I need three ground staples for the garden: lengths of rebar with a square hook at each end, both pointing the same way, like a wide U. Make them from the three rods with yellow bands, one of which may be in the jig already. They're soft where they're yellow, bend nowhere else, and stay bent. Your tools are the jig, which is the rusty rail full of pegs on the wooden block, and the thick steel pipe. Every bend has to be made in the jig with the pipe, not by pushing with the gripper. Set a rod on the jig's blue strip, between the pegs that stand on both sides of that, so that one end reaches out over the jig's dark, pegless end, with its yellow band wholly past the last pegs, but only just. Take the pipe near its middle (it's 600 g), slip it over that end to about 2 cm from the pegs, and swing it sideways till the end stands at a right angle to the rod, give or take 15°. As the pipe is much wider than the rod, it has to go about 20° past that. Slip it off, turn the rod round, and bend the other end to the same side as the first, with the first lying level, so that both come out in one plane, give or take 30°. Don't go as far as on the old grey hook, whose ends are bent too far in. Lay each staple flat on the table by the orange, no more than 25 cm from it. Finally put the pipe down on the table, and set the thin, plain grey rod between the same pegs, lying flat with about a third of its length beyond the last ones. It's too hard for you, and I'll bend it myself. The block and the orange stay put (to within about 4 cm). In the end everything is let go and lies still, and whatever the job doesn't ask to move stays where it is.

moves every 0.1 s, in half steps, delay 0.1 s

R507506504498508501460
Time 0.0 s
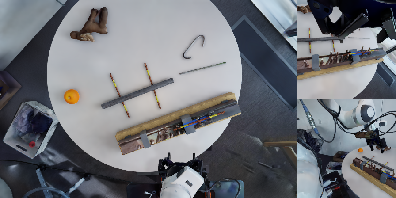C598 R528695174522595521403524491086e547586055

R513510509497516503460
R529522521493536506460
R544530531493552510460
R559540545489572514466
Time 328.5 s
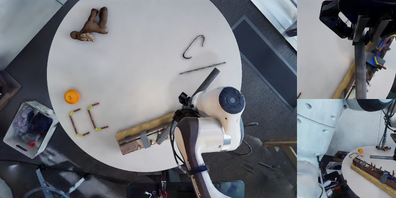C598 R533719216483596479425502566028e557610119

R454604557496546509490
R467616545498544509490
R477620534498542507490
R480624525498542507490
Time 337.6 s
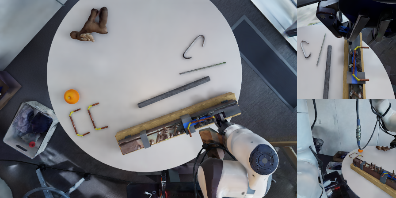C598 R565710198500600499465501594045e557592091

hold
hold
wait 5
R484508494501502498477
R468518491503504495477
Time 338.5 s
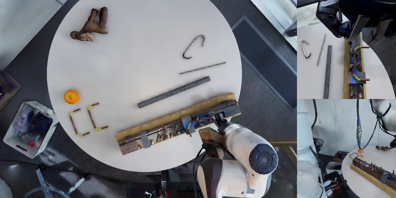C598 R564711198500600499466501594036e556592092

R444530481504506491481
R428542475507508490491
R423544471507508490500
R421548467509508487500
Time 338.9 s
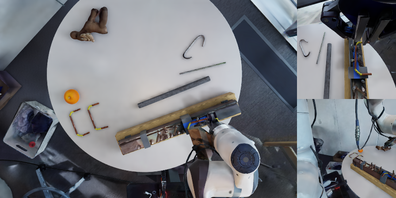C598 R554716196506600500470502595022e554592092

R425550466509510487500
R433548470509508489500
R458558479507506494500
R482566489505504496500
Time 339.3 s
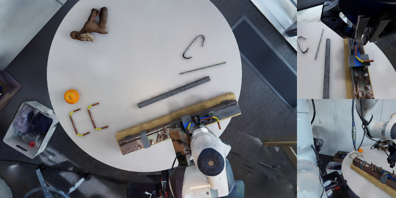C598 R545723193513599502474502596022e551593094

R501570496
R506570498
R506554498
R506544498
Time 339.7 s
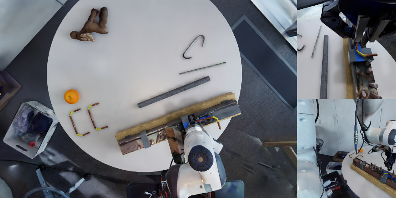C598 R546732192514599501475502597022e551595098

R506534498
R504530499
R504524499
R504522499
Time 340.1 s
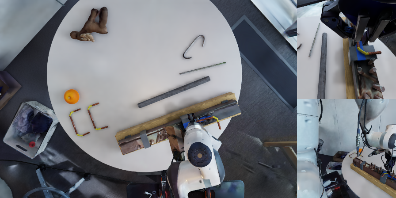C598 R546736193514599501475502597022e551596101

R504522499
R504522499
R504522499
R502518499
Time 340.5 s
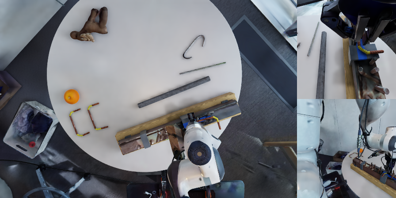C598 R547739193514599501475502597022e551597103

R502512499
R500506500
hold
hold
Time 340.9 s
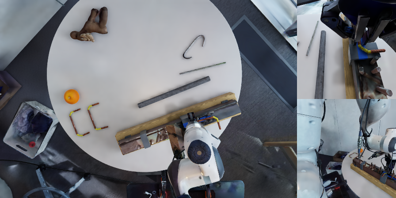C598 R547740193514599502475501597022e551598104

hold
R503504495
R502502493
R500500494
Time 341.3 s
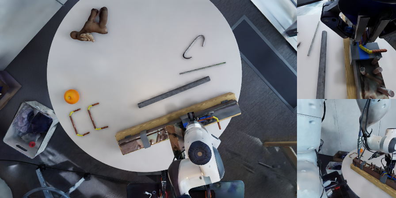C598 R547741193513599503475500597022e551598104

R499498496
R497498497
R497498497
R497498497
R497498497
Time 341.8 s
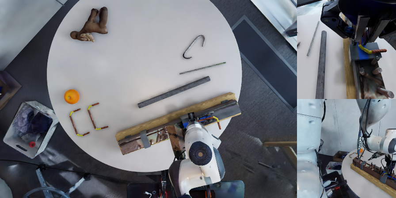C598 R547741193513599503474500597022e551598104

R499498498
R499498498
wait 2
R499498498500500500479
R500498500500500500479
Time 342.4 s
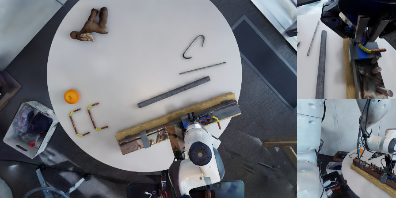C598 R547741193513599503474500597018e551598104

R502498499500500500482
R502498499500500500492
R502498499500500500492
R502498499500500500492
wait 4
R501496498500494500492
R500496494500486500492
R499488490500482500492
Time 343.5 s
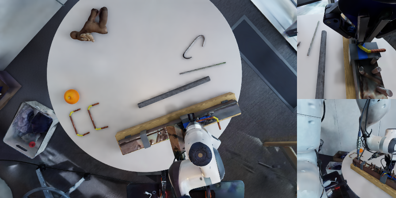C598 R547740192513599503473500596008e551597103

R499482488500480500492
R496458493500486500492
R495436497500490500492
R488414501500490500492
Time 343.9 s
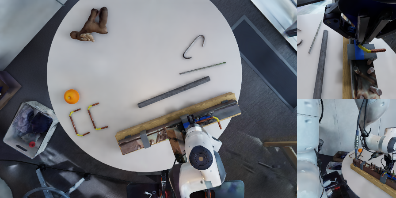C598 R547735192513599506467499595008e552595098

R478400504498488501492
R450424508496480501492
R425450514494472502492
R406476519494468502492
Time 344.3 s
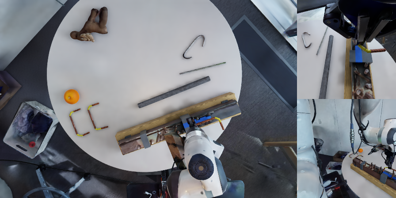C598 R541723193514599508459498591008e551592092

R422494519492474502492
R419500522492472502492
R414502527492470502492
R401504533492466502492
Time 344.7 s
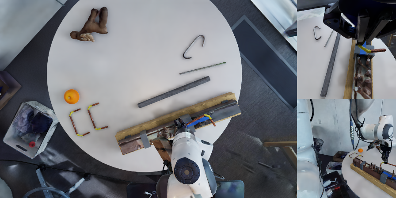C598 R530721194512599510447498585008e549592092

R415506531492472502492
R411508532492470502492
R410508535494468502492
R400508536494464500492
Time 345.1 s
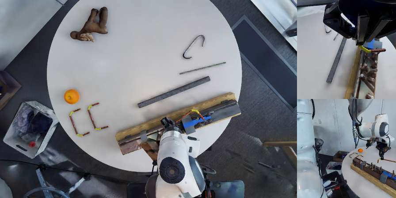C598 R518721197510599512435498576008e547593095

R415510531494470500492
R414510534494470500492
R411512537493468498492
R403510539493464498492
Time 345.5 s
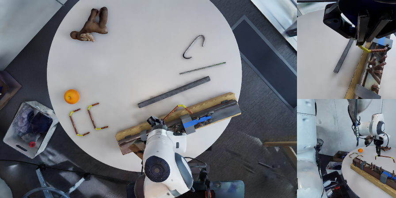C598 R508720199508599512426498568008e544595098

R416512535493470498492
R415514536495468497492
R411518537495466497492
R401518538495462497492
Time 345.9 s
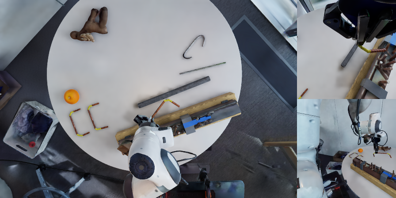C598 R494720202506599514416498554008e541598102

R418518532495470497492
R416528533495470497492
R414536534495466497492
R404542536495462497492
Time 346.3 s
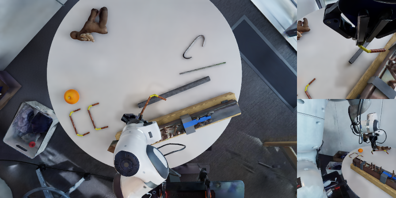C598 R485721204505599515410498543008e539601106

R402556535495460497492
R404568534494458495492
R406576534494458495492
R430564531495470497492
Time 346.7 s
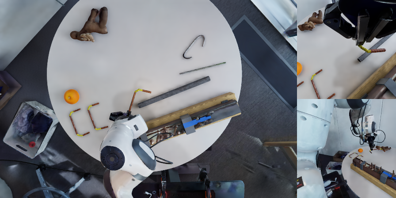C598 R471727207502599515403499524008e535608113

R432568530495470497492
R432574530497468497492
R424582531498464499492
R431574527498470499492
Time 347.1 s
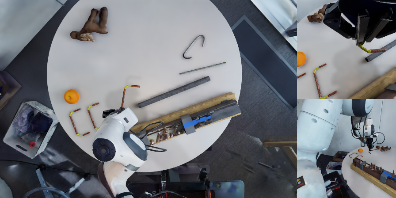C598 R464735209501599514401500510008e531615119

R427578528498468499492
R424582531500466500492
R417590531500462500492
R429580527500470500492
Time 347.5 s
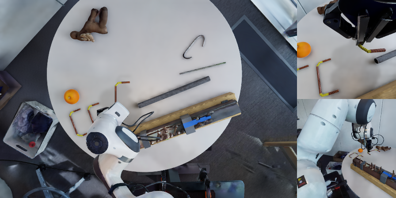C598 R456743211500599514400500496008e527624124

R427584528500468500492
R423586529500466500492
R417592531500462500492
R433578526500472500492
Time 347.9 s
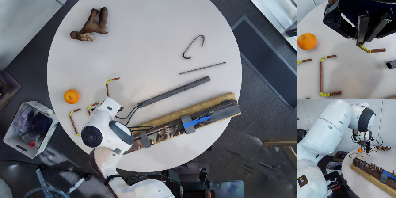C598 R448750213497599513402500483008e524632128

R442584523499476498492
R451584518499478498492
R455582517499480498492
R464570513499484498492
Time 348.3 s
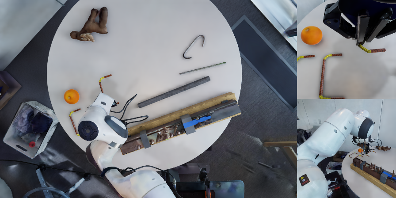C598 R442760215495599513404499473008e520642130

R472566510499488498492
R479562506499492496492
R483558505499492496492
R484556503499494496492
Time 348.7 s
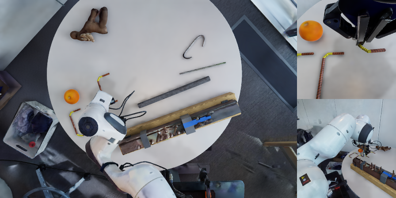C598 R441765216495599513404498471008e519647132

R486552502501494496492
R487550500501494496492
R487550500501494496492
R488550501501494496492
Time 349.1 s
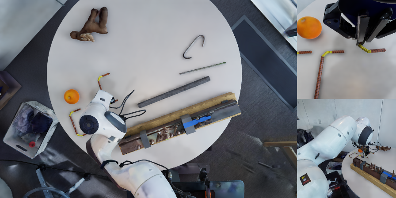C598 R440768216495599512404498471008e518650132

R488546501501494498492
R488542501501494498492
R488536501501494498492
R488532503503494497492
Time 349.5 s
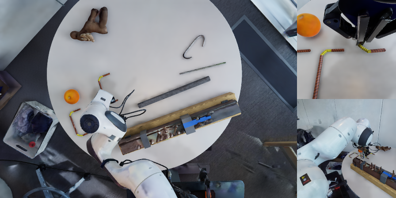C598 R440769216495599512404498471008e518651132

R488532501503494497492
R488532501503494497492
R490528501501494498492
R493520504
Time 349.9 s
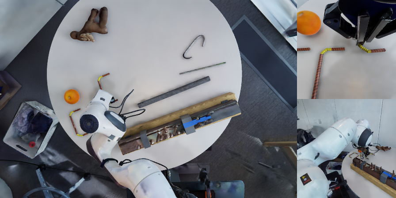C598 R439772216495599512405499469008e517653132

R497510505
R500500506
R503496503
R502494499
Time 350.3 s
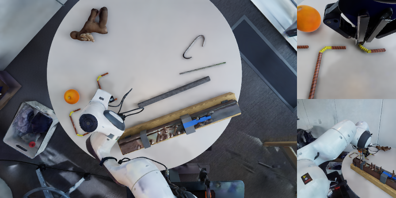C598 R439774217495599513405500468008e516656132

R503496495
R502498493
R502498493
R502498493
R502498493
R502498493
R502498493
R502498493498500499518
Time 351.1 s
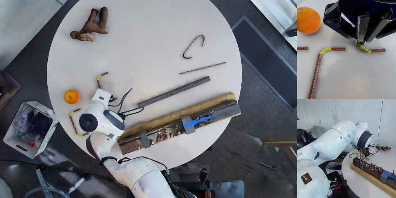C598 R439773217495599513405500468008e516656132

R502498493499500498518
R501498496500500500518
R501498496500500500508
R503498497
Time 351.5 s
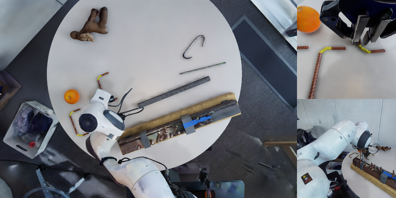C598 R439773217496599513405500468027e516656132

R503498497
R503498497
R503498497
hold
hold
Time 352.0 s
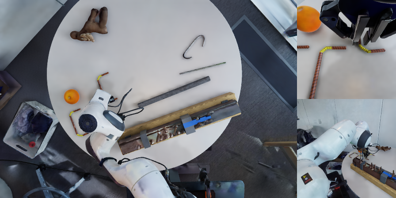C598 R439773216496599513405500468027e516655132

hold
R503482503
R503464503500502500500
R532452509498516501500
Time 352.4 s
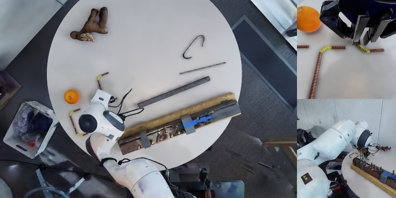C598 R439772216496599513405500468027e517653132

R565448514498530499500
R608452520495548497500
R638456522493560498500
R654460521491566498500
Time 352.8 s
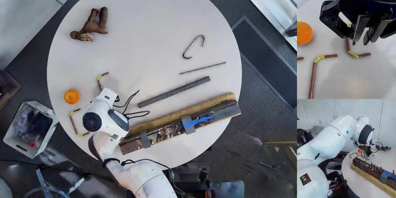C598 R451765221498599512401500487027e521646132

R656460521492568500500
R653464518492570500500
R649466517494570500500
R644474516494570500500
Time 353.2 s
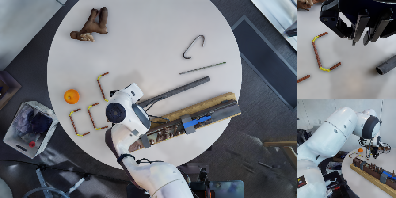C598 R477759227502600509403500523027e530637133

R642480517492570502500
R641488519492570502500
R640492522493570504500
R638496524495570504500
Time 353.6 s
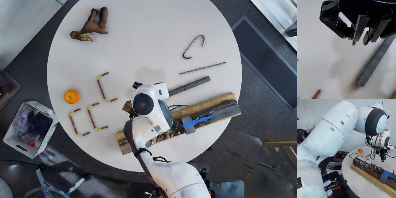C598 R505757232503600505420500560027e539632133

R637498526495570504500
R633498528495568506500
R629500529495568506500
R615500529495562506500
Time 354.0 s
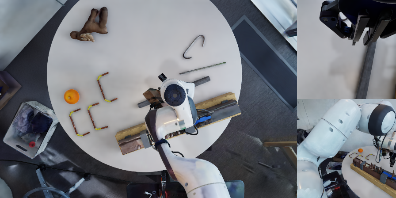C598 R529757235502600502447500585027e547631133

R601500531495556506500
R578498531497546505500
R560500533497540505500
R536504531499530502500
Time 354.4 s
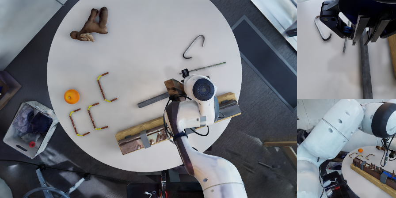C598 R545756237501600500469500595027e552631134

R521508529499522502500
R503512526499512502500
R490514524499506502500
R486516523
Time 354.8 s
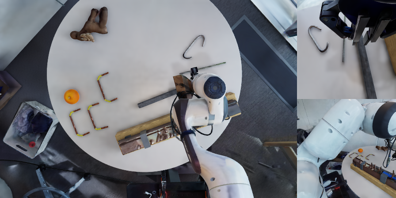C598 R549755238500600500476500597027e554631134

R483516522
R483516522
R483514522
R484512523
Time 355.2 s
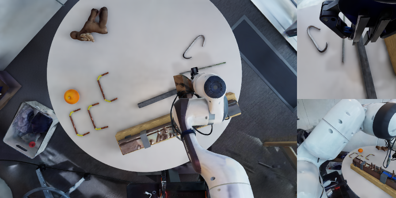C598 R548757238500600498476502597027e554633135

R487502527
R493492525
R497488518
R501488510
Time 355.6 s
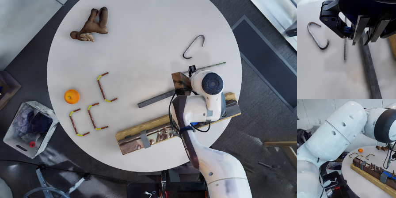C598 R547757241499600499476500597027e554635136

R502492501
R501498498
R503500495
R503500495
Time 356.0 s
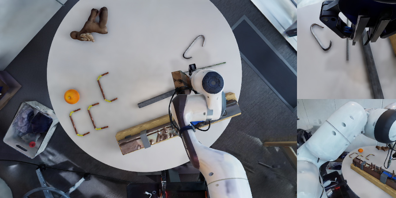C598 R547757241499600500476500597027e553635136

R503500495
R503500495
R503500495
R503500495
R503500495
R503500495
R501500496
R501498498
hold
R500496500
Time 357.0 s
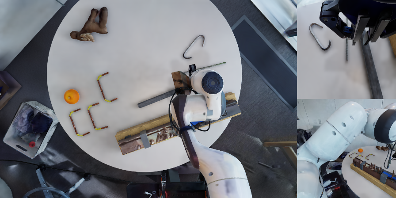C598 R547758241500600499476501597027e554637137

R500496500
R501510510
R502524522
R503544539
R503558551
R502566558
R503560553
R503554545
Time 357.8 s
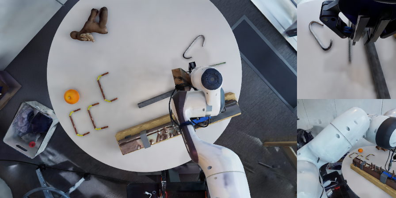C598 R547765245500600499477501597027e554644139

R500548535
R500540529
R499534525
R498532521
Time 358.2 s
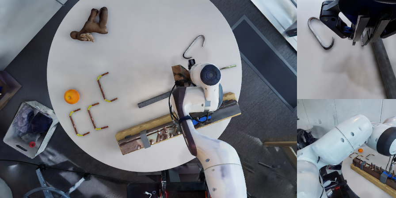C598 R548769248499600500477500597027e554650140

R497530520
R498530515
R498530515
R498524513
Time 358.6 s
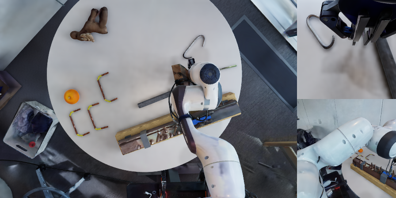C598 R548772248499600499477500597027e554652141

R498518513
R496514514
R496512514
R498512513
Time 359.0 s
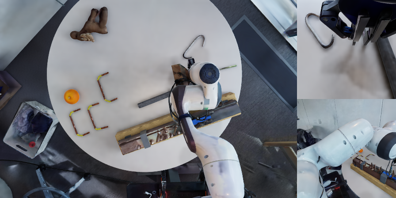C598 R548773248499600499477500597027e554654141

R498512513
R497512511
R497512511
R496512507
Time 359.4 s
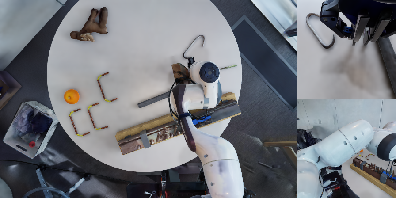C598 R548774249499600499477501597027e554655141

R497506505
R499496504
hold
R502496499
